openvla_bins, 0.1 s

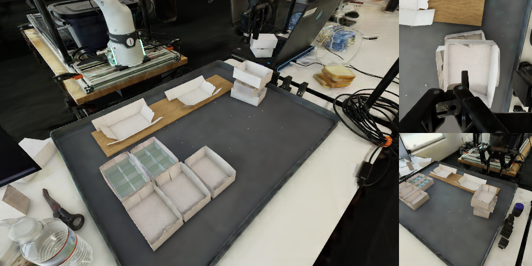R 184 -337 690, 0 69 73, 68 -53 50, 53. Camera 469, 1 -70 -72

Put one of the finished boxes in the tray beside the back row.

132 131 129 128 129 129 109
